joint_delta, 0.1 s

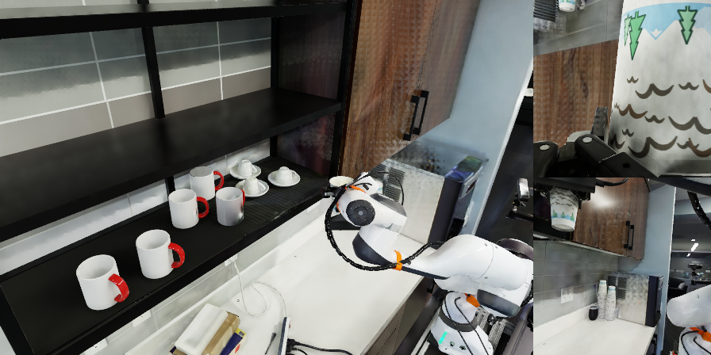R joints -47 -53 65 -92 -18 95 66, 419 273 692, 58 -74 -35, 78 63 -4, 81. Camera -101 1219 1307, 59 -65 -48, -73 -68 0

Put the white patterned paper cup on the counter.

R563457473379490558545499
